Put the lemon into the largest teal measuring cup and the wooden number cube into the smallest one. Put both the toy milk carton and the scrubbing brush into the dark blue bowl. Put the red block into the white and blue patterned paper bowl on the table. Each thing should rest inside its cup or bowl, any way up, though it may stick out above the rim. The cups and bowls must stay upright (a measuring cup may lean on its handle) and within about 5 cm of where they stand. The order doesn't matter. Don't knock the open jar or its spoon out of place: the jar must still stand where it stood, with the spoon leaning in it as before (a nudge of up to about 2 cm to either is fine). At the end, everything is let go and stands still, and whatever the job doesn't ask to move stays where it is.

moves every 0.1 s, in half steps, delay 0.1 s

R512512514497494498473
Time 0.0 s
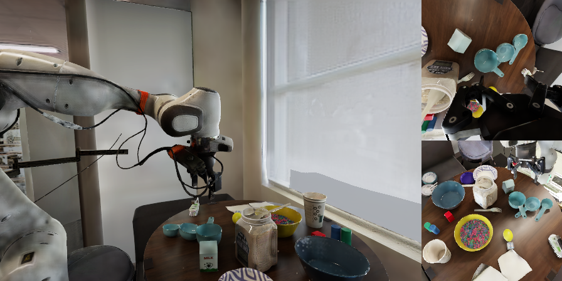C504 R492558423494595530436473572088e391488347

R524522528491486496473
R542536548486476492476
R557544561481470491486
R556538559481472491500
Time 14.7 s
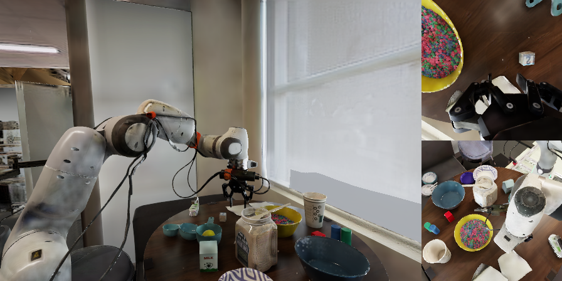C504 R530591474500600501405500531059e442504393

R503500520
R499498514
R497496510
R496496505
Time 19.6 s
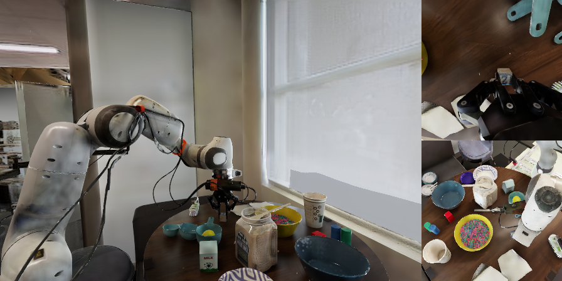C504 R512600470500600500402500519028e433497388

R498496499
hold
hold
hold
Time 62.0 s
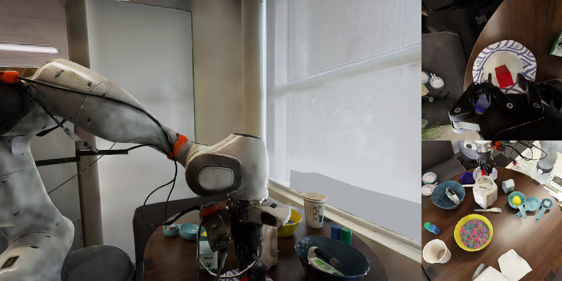C504 R520593363500600500482500598060e407487353

hold
hold
R500476500
R500450500
R484426525500502497507
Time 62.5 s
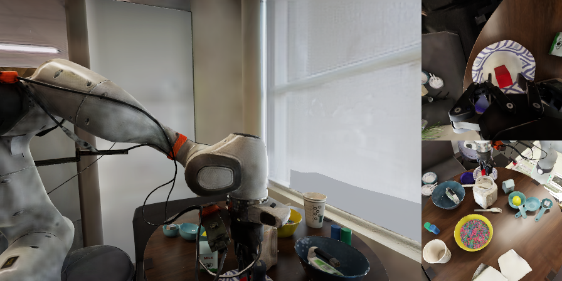C504 R520592363500600501482499598060e405487353

R467410552501506496507
R451424573499510494500
R441442584500512493500
R435466582498514493500
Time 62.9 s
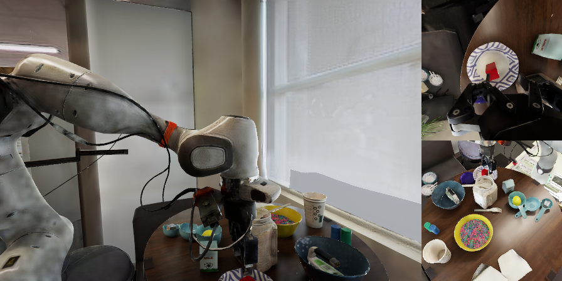C504 R516580372504600502483498599067e398487351

R433482578498514493500
R433490575498514493500
R439492570499514492500
R455494551500514493500
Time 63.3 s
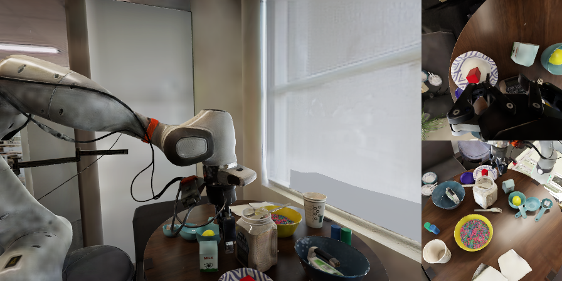C504 R507578385507600502487499599067e390488349

R465500541500512493500
R472506534500512493500
R476510532498510493500
R478510531498510493500
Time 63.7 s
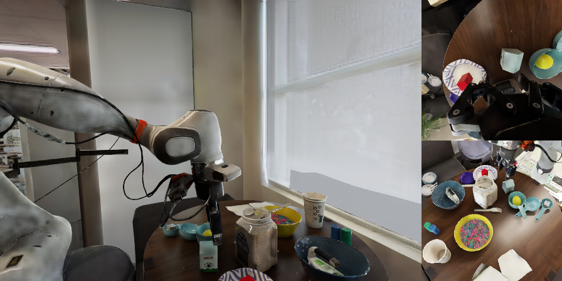C504 R502578390510599503490498599067e385489348

R483508527498510493500
R486506522499508494500
R489504519498508496500
R490504517498508496500
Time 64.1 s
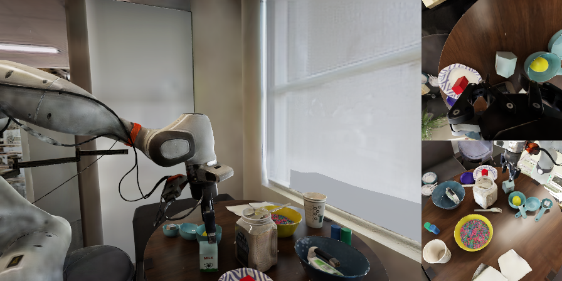C504 R499579394511599502491499600067e382490348

R490504517498508496500
R491504519498508496500
R495502514498508496500
R499500509498506496500
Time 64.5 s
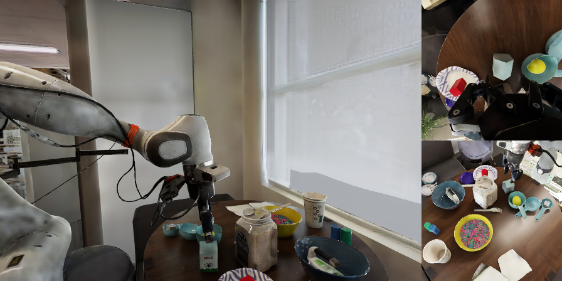C504 R497580396512599502492499600067e381490347

R501500506500506497500
R500500503500506497500
R500500503500506497500
R502500501500506497500
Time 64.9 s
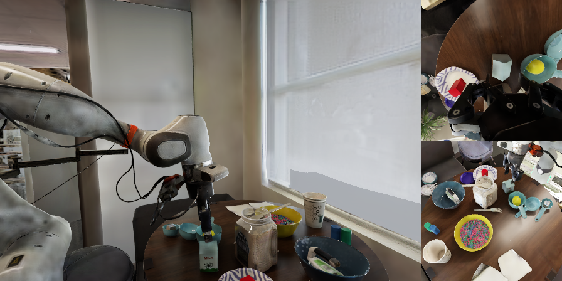C504 R497580396513599502493499600067e381490347

hold
hold
hold
R502500497
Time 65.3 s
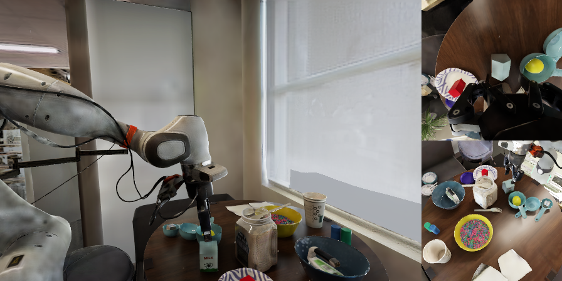C504 R497580397514599502495499600067e381490347

R504500495
R504500495
R502500497
hold
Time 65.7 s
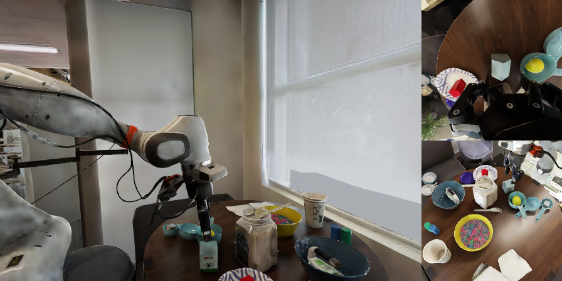C504 R497580397514599502495499600067e381490348

hold
hold
R501524498
R501548498
R501562498
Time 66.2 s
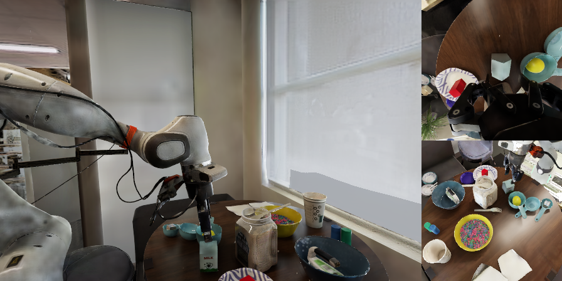C504 R497581397514599502495499600067e381490348

R501568498
R504558498
R506546499
R506534499
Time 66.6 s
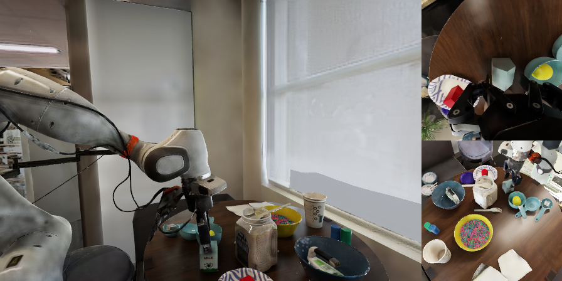C504 R497590397514599502495499600067e383490349

R506526499
R506518499
R506510499
R506506499
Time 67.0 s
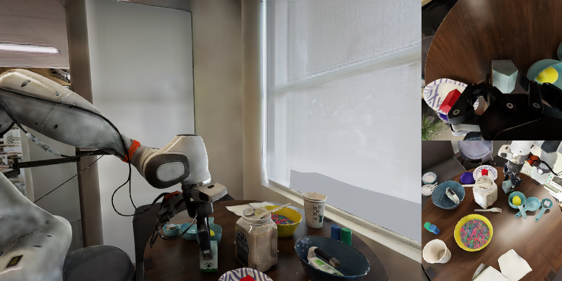C504 R497593397514599502495498600067e384489349

R506504499
R506504499497500500460
R506504499497500500460
R506504499497500500460
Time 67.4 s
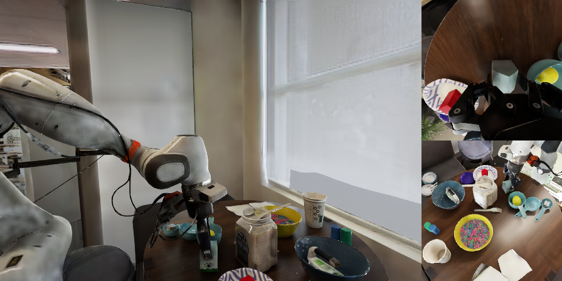C504 R497593397514599502495499600053e384489350

R506502499497500500460
R504502498497500500460
R504504498497502500460
R504504498497502500460
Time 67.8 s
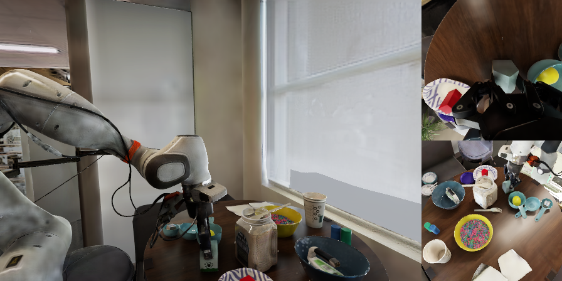C504 R497593397514599502495499600049e384489350

R504504498
R503504500
hold
hold
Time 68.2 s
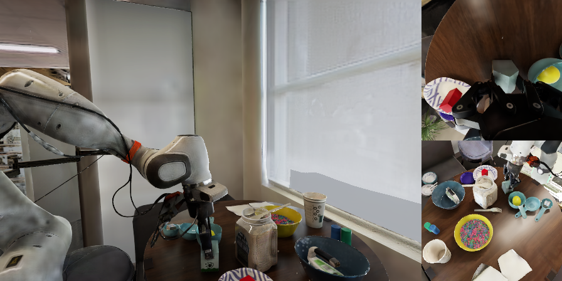C504 R498593397514599501496500600049e385489350

R500482497
R499458494
R517432470499496502490
R533406448499494502490
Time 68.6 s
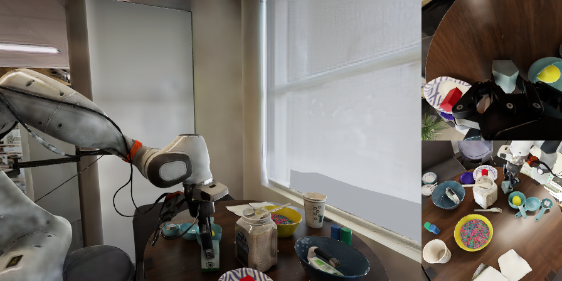C504 R499591396514599500496501600049e385489350

R544404430499490502490
R548412421500488503490
R545426421500488503490
R546440427500486503490
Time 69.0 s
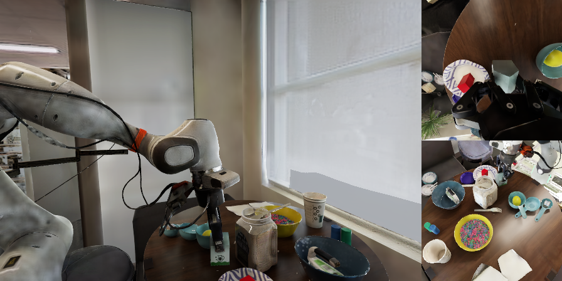C504 R507580385514599499494502600049e386489350

R550448432500486503490
R554452436499486504490
R565456446501484506490
R576458454501484506490
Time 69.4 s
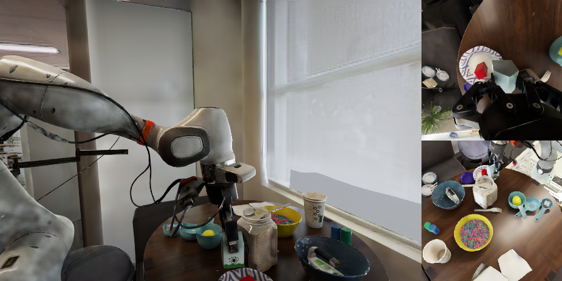C504 R515575375514599499490502599049e390488350

R581460460502484504490
R589464476502484504490
R591468490504484505490
R595470502505484506490
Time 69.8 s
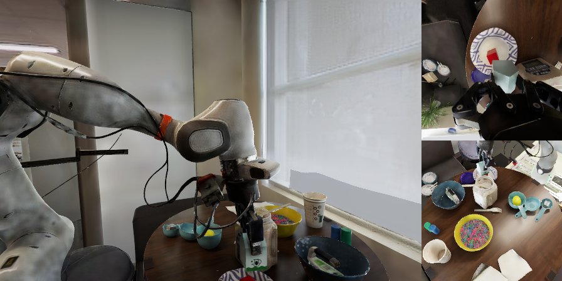C504 R528572368515599498485504599049e401487352

R596474518508486506490
R599476528509486504490
R597476534509486504490
R598476539509486504490
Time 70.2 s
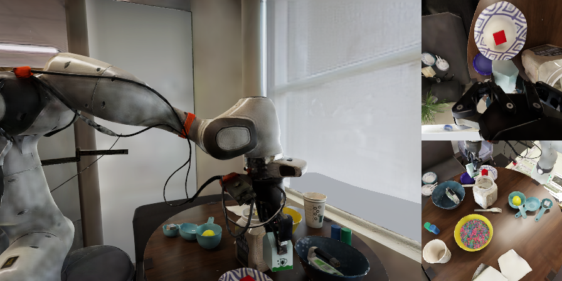C504 R542572369514599499481504598049e415488357

R598474542509484504490
R598474542509484504490
R597474544509486501490
R599472545509486501490
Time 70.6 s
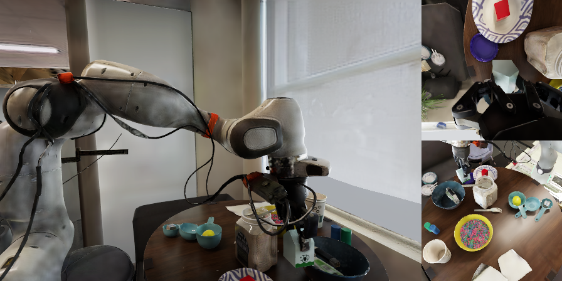C504 R556572373513599500477503597049e428491362

R599472545509486501490
R596472548509486501490
R598472549507484500490
R592472547507486500490
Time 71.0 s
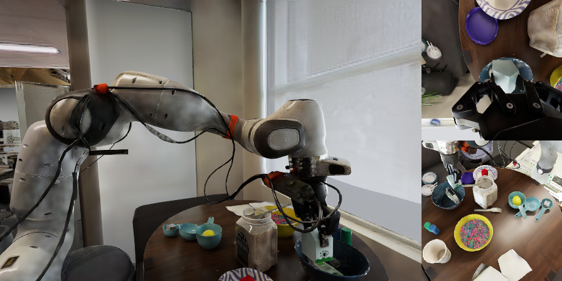C504 R569573378513599501473503596049e441496366

R570470539507488500490
R560468536507488500490
R551466535507488500490
R545462533507490500490
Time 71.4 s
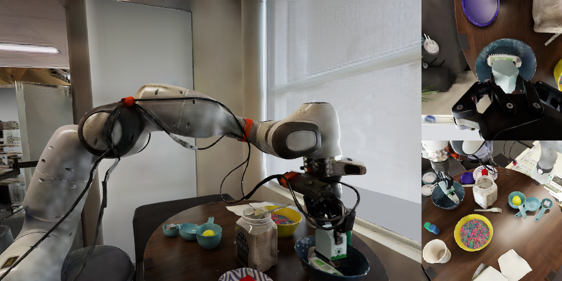C504 R579575382513599501470503595048e451503370

R540462534508490499490
R534464532508490499490
R526464529510490500490
R523464527510490500490
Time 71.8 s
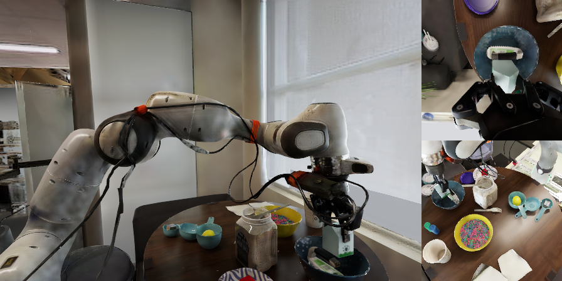C504 R584575384513599500469504595048e456507371

R518462526510490500490
R518462526508490499490
R517462527508490499490
R511462525510492500490
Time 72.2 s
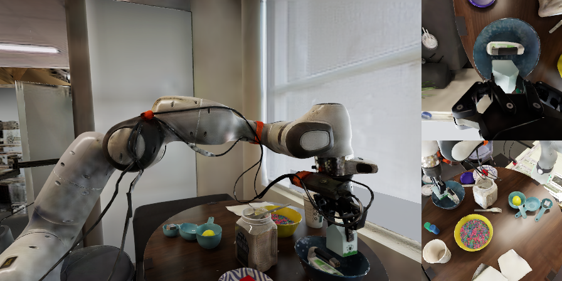C504 R587575385513599500468504595048e459510372

R505462524510492500490
R501462518510492500490
R499462519510492500490
R496460519510492500490
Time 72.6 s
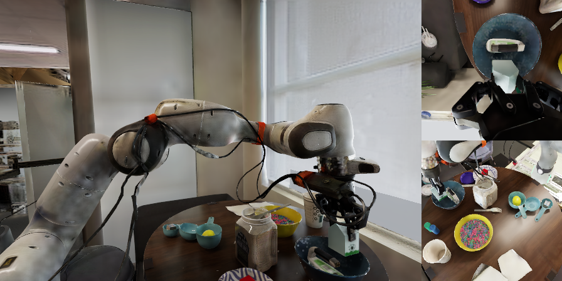C504 R589575385513599500468504595048e461512372

R496460519510492500490
R497464515507494500490
R497476508
R498490503
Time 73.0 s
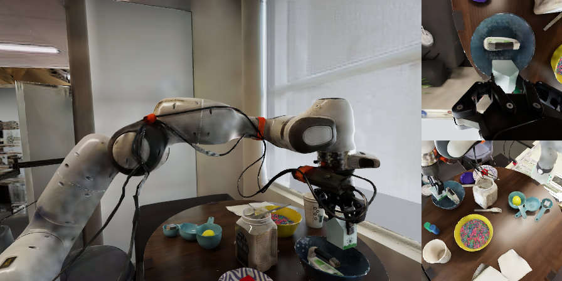C504 R588570388513599505465500594048e461512372

hold
R498504499
R498506499
R498504499
R498504499
hold
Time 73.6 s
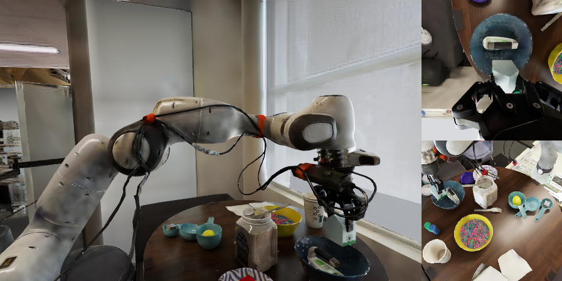C504 R588570388512599505464500593048e461512372

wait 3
R498528499
R498556499
R501578498
R502588501
